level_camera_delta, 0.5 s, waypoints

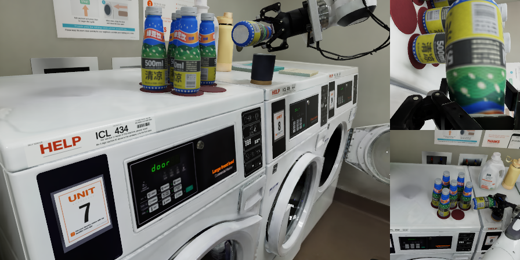R 182 -18 883, -95 30 1, -30 -94 15, 63. Camera 145, 2 33 94, 100 -5 0

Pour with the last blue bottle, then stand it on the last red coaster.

R498499500500501499460
